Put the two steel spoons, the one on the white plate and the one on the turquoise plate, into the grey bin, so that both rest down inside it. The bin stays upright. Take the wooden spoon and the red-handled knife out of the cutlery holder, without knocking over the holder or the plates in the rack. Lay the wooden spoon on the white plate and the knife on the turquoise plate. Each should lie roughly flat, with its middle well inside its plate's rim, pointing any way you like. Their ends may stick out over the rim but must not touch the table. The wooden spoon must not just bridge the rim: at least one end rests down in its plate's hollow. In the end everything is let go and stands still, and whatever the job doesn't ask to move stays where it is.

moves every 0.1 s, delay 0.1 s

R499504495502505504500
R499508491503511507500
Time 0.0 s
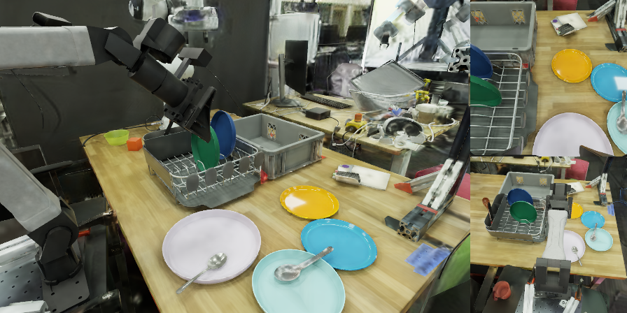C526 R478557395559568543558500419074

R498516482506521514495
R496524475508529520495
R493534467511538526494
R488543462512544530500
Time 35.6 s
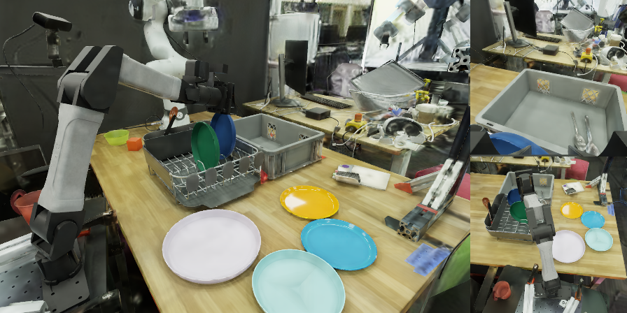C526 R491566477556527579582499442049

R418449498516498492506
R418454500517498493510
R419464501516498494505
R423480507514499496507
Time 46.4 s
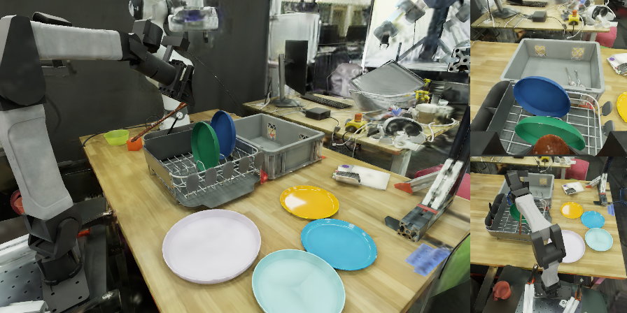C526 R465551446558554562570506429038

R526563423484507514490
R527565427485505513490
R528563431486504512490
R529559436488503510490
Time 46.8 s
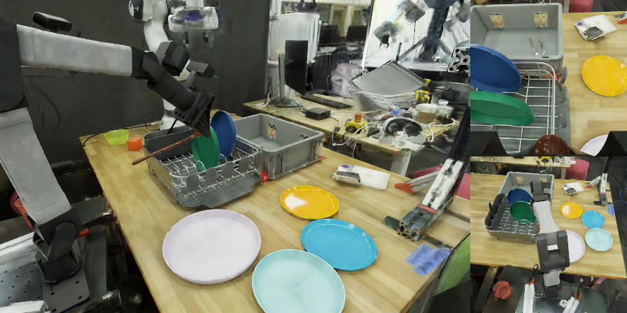C526 R478569421557569545559503419038

R531555441490503508490
R530557448492502506490
R530562453492501506490
R524569461493499506490
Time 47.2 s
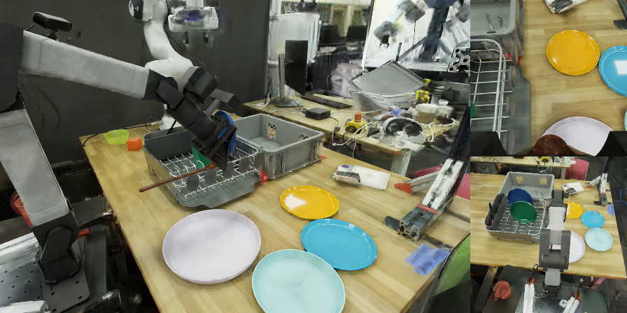C526 R490583400556576533551499414038

R520571466495497505490
R515569475497496504490
R513565481499496504490
R508556490499496505490
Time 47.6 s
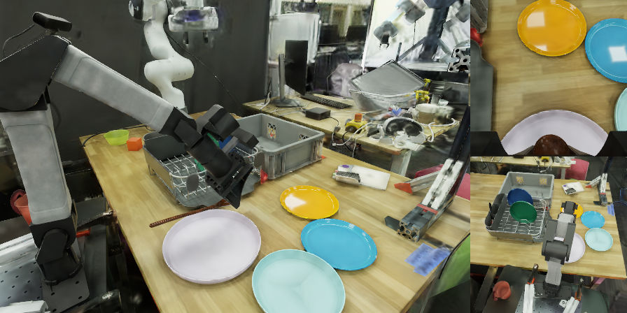C526 R496603388552581527550497413038

R503549495498496506490
R498538499498497506490
R495532499498498507490
R494526498498498506490
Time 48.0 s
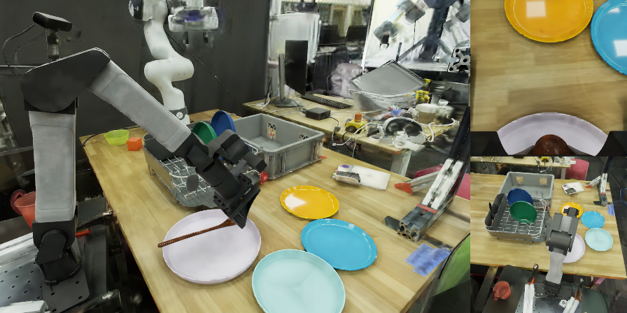C526 R499616387548584526551498414038

R493522498498498506490
R494517498499499505490
R495513498499499504490
R495512498500499504490
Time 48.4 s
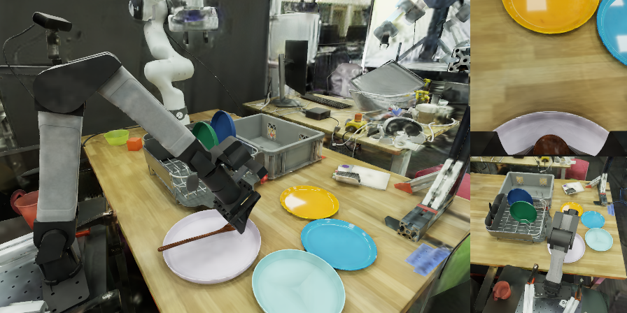C526 R498619386546585526552498415038

R495511498500499504490
R495512498499499504490
R495512497499499504490
R495510497499500504490
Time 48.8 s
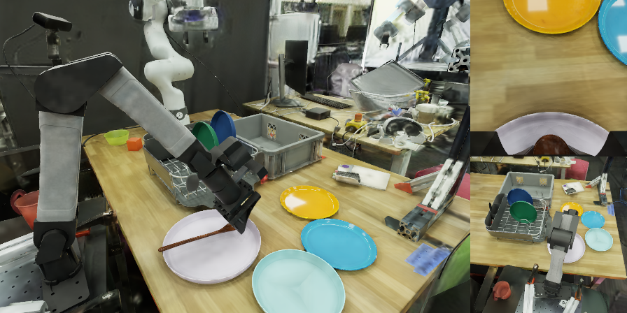C526 R498620387546585526552498415038

R497506498
R498502499
hold
hold
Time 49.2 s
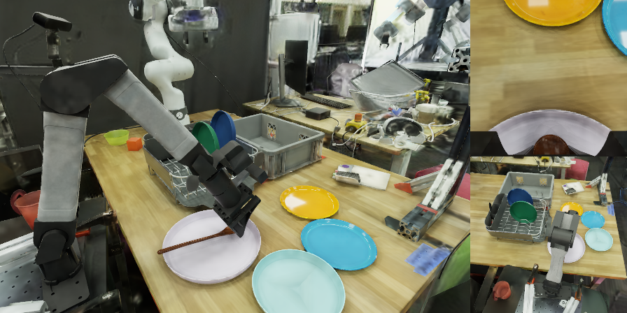C526 R497622386544586526552499415038

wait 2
R499501500500500501524
R499500500500500501524
R499500500500500500523
R499500500500500500505
R500499499
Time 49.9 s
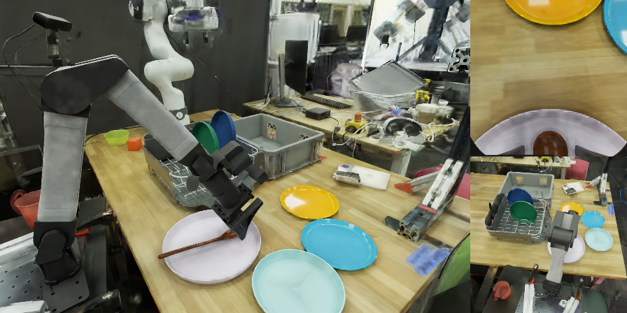C526 R497622386543586526553499415062

R499499500
R500499500
R500500500
hold
R500499500
R500500500
R500499500
R498488498
R496476497
R491455499500499498500
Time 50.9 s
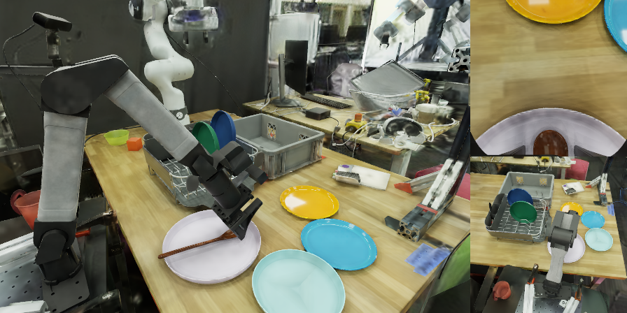C526 R496622385541587525553500415061

R490434503501499495500
R483419516502496490500
R473417526502494487500
R458424536501492487500
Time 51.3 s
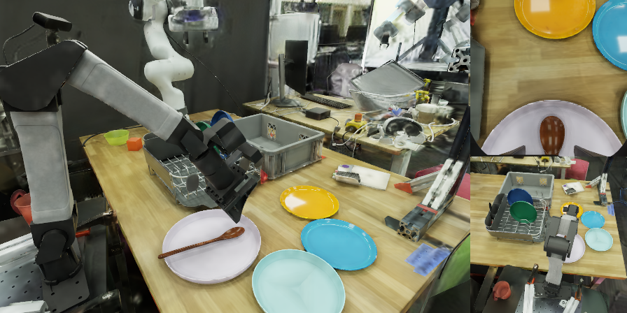C526 R493604387546584529555498416061

R451431538500493488500
R450441540502495488500
R451448544503497487500
R450460550506499487493
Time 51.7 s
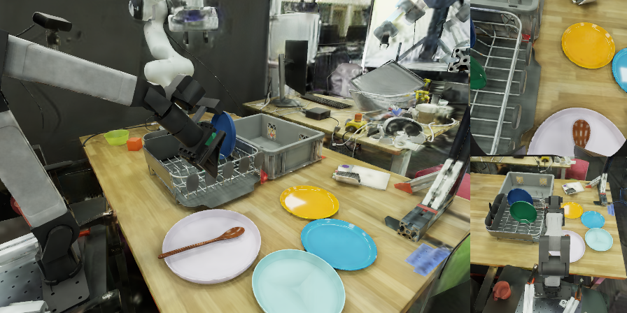C526 R476581405552575540568492427061

R451468555508500488493
R454477559511502489492
R458479563513503488500
R462480570516504488491
